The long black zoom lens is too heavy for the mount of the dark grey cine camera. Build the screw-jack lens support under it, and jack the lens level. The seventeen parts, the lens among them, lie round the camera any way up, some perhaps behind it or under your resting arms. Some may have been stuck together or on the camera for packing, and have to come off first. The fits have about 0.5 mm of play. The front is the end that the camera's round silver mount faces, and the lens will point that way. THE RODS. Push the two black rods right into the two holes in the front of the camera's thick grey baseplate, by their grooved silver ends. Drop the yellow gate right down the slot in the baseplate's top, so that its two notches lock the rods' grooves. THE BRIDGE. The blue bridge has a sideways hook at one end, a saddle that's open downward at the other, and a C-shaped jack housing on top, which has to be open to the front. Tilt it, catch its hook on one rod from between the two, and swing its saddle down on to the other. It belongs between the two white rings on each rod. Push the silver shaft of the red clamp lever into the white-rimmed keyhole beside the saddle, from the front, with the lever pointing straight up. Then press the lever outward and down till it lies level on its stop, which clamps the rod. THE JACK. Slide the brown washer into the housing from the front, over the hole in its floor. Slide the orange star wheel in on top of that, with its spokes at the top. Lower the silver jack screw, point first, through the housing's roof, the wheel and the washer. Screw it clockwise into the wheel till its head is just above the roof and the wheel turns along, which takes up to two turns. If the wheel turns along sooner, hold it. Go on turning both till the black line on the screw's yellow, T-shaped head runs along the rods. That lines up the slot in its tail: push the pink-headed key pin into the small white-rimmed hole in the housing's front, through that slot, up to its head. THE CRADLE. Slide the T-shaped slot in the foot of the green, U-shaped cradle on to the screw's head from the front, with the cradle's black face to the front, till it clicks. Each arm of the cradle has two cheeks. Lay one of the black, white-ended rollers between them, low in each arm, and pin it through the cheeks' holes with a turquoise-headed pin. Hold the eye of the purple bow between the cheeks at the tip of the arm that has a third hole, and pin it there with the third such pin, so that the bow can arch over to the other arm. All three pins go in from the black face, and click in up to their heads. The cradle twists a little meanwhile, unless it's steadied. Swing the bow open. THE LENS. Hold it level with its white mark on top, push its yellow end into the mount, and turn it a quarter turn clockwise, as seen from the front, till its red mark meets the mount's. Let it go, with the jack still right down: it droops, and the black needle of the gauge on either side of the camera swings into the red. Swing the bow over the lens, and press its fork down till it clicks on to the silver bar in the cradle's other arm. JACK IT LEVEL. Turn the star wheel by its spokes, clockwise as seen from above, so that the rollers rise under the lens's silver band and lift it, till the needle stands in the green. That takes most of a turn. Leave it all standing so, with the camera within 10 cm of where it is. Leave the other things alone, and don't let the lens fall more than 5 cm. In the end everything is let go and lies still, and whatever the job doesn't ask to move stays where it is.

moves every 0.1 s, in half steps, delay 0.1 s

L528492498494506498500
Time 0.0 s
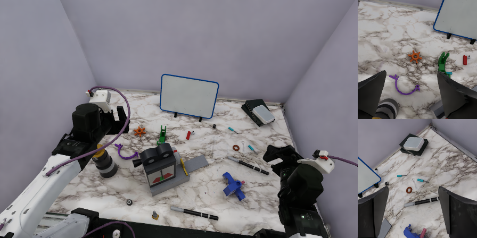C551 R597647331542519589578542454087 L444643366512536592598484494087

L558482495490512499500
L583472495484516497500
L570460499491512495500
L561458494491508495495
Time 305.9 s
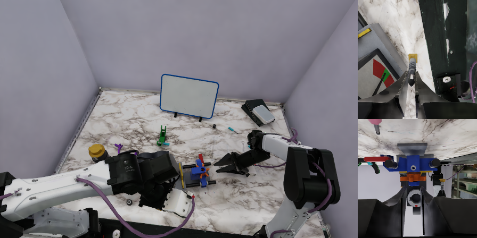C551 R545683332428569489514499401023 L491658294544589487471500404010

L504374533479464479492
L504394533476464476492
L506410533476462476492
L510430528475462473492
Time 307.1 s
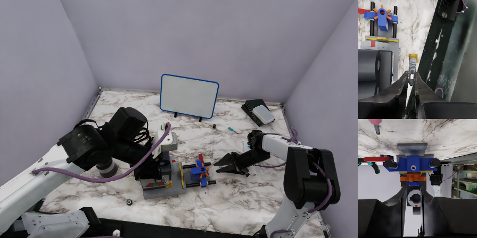C551 R545683332428569489514499401023 L493634306579561499521472407010

L540448532481470446492
L540444533482472444492
L540440533482474444492
L540438533481478442491
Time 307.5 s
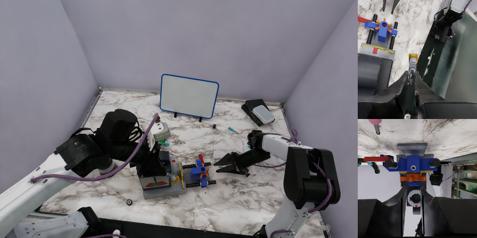C551 R545683332428569489514499401023 L496633309589546506529456415010

L537434535481480442491
L535432534481484440491
L533428534484486438491
L533424534484488438491
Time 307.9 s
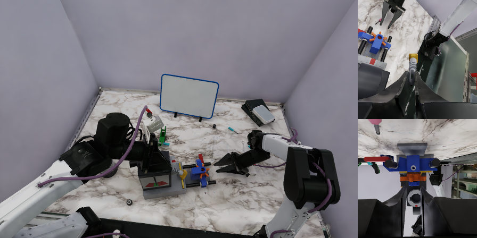C551 R545683332428569489514499401023 L500631314595528511526439426010

L532422533484492436491
L530416532484494436491
L529418534484498436491
L528422536484502436491
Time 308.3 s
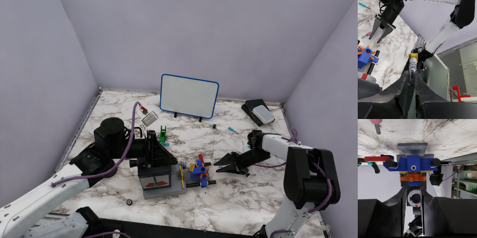C551 R545683332428569489514500401023 L504628317599507513513425436010

L527422536484506436491
L516426524493504450491
L505430512504502461491
L496434501511500472491
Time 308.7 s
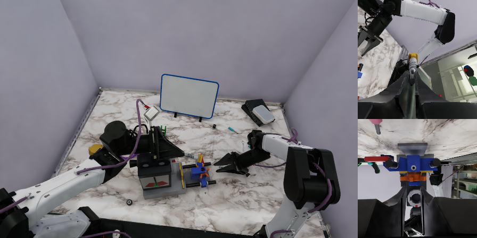C551 R545683332428569489514500401023 L508625322599490511497416445010

L494446500513498479492
L494462505509496486492
L496472507505494489492
L496478507505494491491
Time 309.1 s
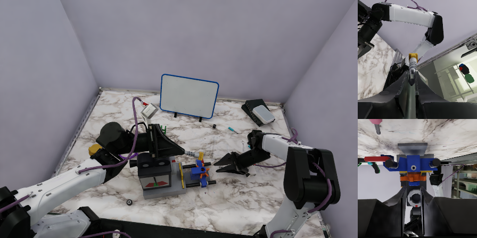C551 R545683332428569489514500401023 L508620321598483509491419443010

L498484508504494493491
L498488508503496497491
L500494506
L501498504
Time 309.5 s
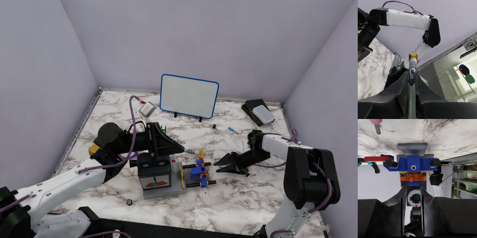C551 R545683332428569489514500401023 L507618321598480510490420441010

hold
hold
hold
hold
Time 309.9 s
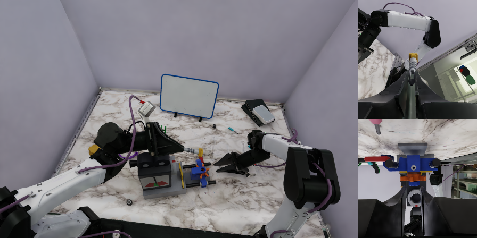C551 R545683332428569489514500401023 L507618322597480510490420441010

R502456488512498502506
R503412478523496501506
R500378473535496501510
R498358472546494500506
R494370479550492501500 L500496500
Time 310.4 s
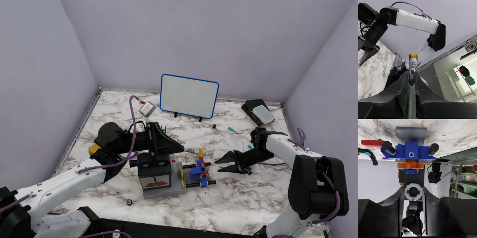C551 R545670329429570497515512402033 L507619322598481511491419442010

R492390485548490500500 L501494498
R485412493550490501500 L501496498
R483422501554490502500
R479426508560488502500
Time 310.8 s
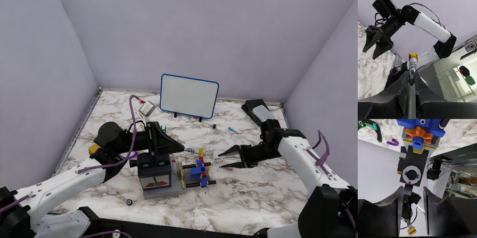C551 R545656328429570510517531406033 L507618322598481511490419442010

R474426515564486503500
R475428519568486503500
R476428524572486504500
R475430519577486503500
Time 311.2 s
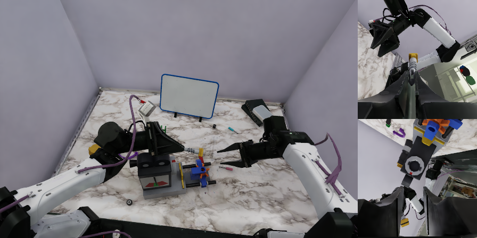C551 R541647328428566522521551417033 L507618322598481511491420441010

R474434515577484503500
R474444509575484502500
R475454505572484504500
R475462499574486504500
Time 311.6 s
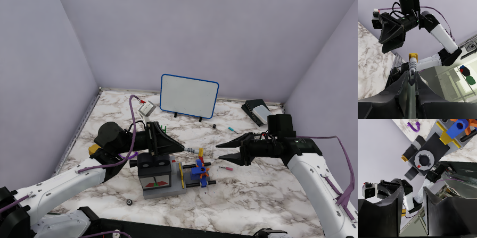C551 R538639328425556536524573436033 L507618322598481511491420441010

R477462495576486505500
R475460492579486504500
R475454492580486504500
R475456494580486504500
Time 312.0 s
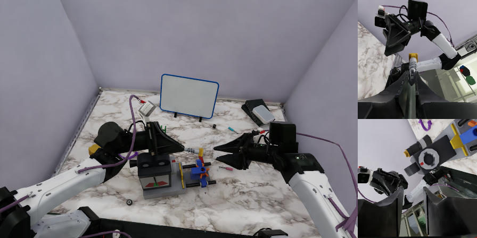C551 R535636325422544545525587459033 L507618322598481511491420441010

R475456492580486506500
R476456490580488506500
R476452488582488507500
R477450486581488509500
